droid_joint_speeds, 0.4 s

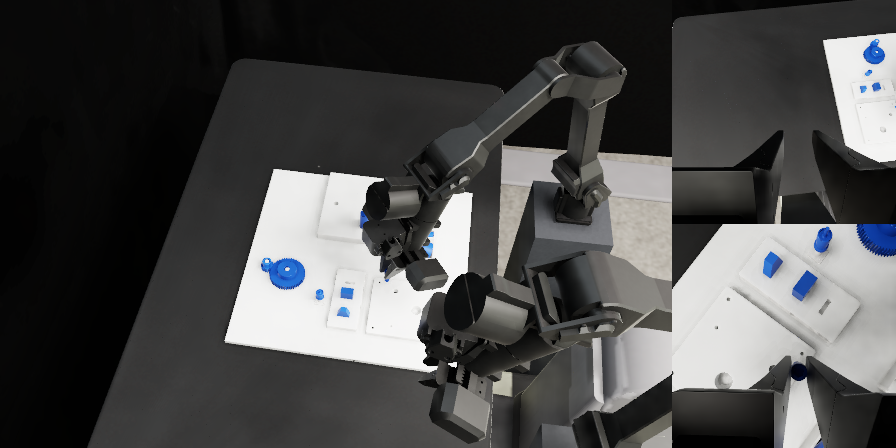R joints 34 101 66 -33 0 0, 329 -32 54, 31 20 -93, 55 -83 0, 9. L joints 11 69 89 -77 10 16, 265 270 294, 56 -7 -82, -14 -99 -1, 22. Camera 321 694 1096, 8 -61 -79, -99 -13 0

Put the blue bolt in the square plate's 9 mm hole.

[0.07, -0.01, -0.03, 0.02, 0.00, 0.00, 0.96, 0.00, 0.00, 0.00, 0.00, 0.00, 0.00, 0.75]
